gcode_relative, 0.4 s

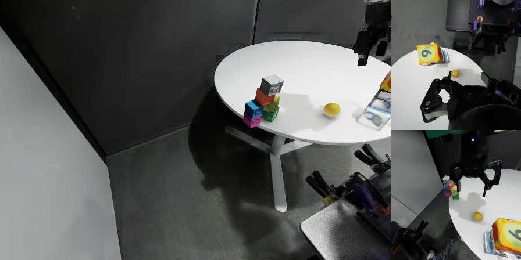R 439 -184 283, -30 -6 -95, -7 100 -4, 88. Camera 148 547 605, 65 -25 -72, -43 -90 -8

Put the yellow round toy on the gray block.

G91 G1 X34.7 Y-23.9 Z-102.8 A0.8 B3.5 C2.7 S88.2
